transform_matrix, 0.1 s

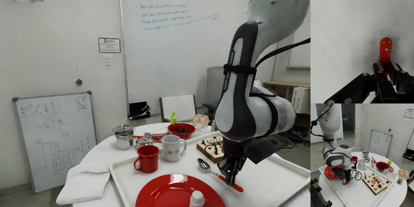R 429 39 34, 2 0 -100, -4 100 -1, 14. Camera 128 485 429, 85 -46 -24, -48 -88 -2
matrix: -0.999 -0.041 0.022 0.429 -0.041 0.999 -0.005 0.039 -0.021 -0.006 -1.000 0.034; gripper: 0.014

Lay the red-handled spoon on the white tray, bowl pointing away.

matrix: -0.999 -0.003 0.046 0.436 -0.003 1.000 0.001 0.041 -0.046 0.001 -0.999 0.021; gripper: 0.000
